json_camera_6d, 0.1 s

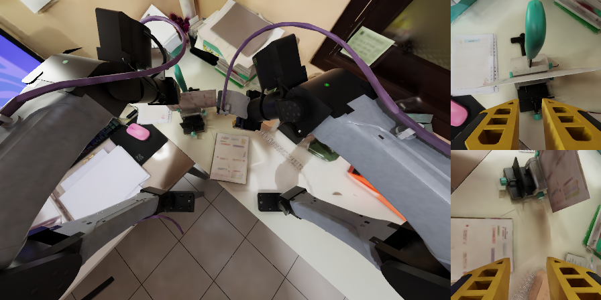R 35 -108 398, -48 -10 87, 14 -99 -4, 31. L -174 -183 402, 1 -37 93, 100 0 -1, 19. Camera 561, 0 -29 -96
{"right": {"position": [0.035, -0.108, 0.398], "rotation": [-0.869, -0.100, -0.485, 0.136, -0.990, -0.040], "gripper": 0.031}, "left": {"position": [-0.174, -0.183, 0.402], "rotation": [0.000, -0.929, -0.370, 1.000, 0.002, -0.006], "gripper": 0.019}}

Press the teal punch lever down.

{"right": {"position": [0.053, -0.106, 0.377], "rotation": [-0.854, -0.127, -0.505, 0.213, -0.970, -0.115], "gripper": 0.030}, "left": {"position": [-0.166, -0.208, 0.399], "rotation": [-0.027, -0.909, -0.416, 1.000, -0.031, 0.002], "gripper": 0.018}}
